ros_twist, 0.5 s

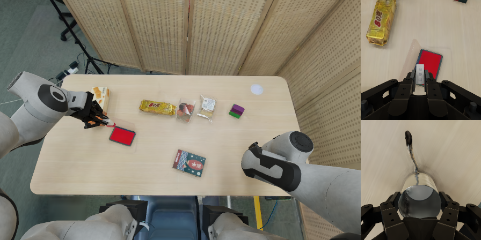R 306 -373 75, -1 -1 -100, -85 -52 1, 61. L 421 340 171, 1 -43 -90, -100 -5 1, 13. Camera 153 -19 887, 38 2 -93, 7 -100 1

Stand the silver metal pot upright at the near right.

right_twist: {linear: {x: 0.000, y: 0.000, z: -0.004}, angular: {x: 0.00, y: 0.00, z: 0.00}}
right_gripper: {position: 0.022}
left_twist: {linear: {x: -0.042, y: -0.042, z: -0.111}, angular: {x: 0.00, y: 0.00, z: 0.00}}
left_gripper: {position: 0.000}
